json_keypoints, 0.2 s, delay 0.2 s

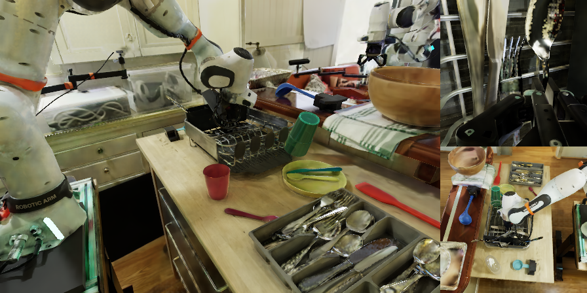R 633 160 65, 1 44 -90, 2 90 44, 7. Camera 187 -644 428, 41 80 -44, 87 -48 -5
{"arm": {"points": [632.1, 106.6, 172.7, 632.5, 147.5, 59.1, 633.0, 171.8, 71.1]}}

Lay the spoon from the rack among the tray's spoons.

{"arm": {"points": [629.6, 104.5, 173.8, 630.0, 148.5, 61.7, 630.3, 166.5, 70.5]}}
